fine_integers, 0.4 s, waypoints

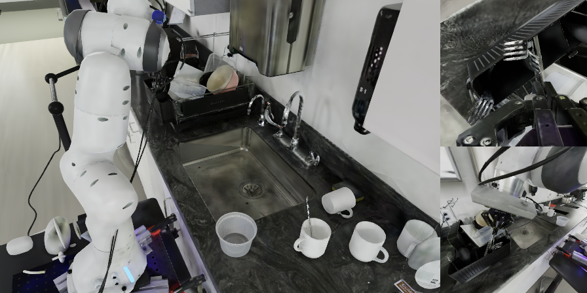R 333 618 241, 19 32 -93, 44 82 37, 4. Camera 22 -614 780, 36 73 -59, 90 -44 0
33326,61847,24082,7369,28936,5500,416

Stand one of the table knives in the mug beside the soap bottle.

33297,61176,25699,7391,29103,5088,0
